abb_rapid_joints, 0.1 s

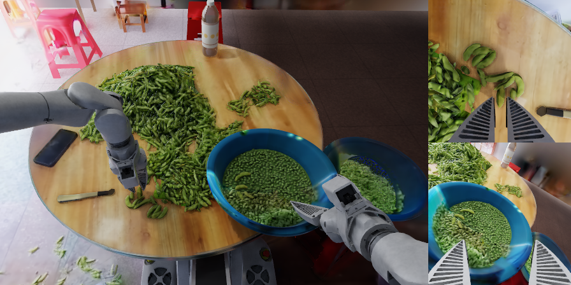R joints -139 -62 65 -168 114 -64 -56, 363 -259 231, 76 2 -65, 34 -86 37, 119. L joints -22 43 134 -88 7 -31 -52, 497 233 37, 0 0 -100, -28 96 0, 21. Camera 37 20 825, 63 -4 -77, -3 -100 3
T_ROB_R: MoveAbsJ [-138.9,-62.0,65.2,-167.9,114.4,-63.5,-56.2], vmax, fine, tool0;
T_ROB_R: g_MoveTo 118.5;
T_ROB_L: MoveAbsJ [-22.2,43.5,134.3,-88.3,7.1,-31.4,-51.9], vmax, fine, tool0;
T_ROB_L: g_MoveTo 20.7;

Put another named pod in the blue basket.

T_ROB_L: MoveAbsJ [-21.2,42.9,134.3,-87.3,7.7,-31.8,-51.1], vmax, fine, tool0;
T_ROB_L: g_MoveTo 22.2;
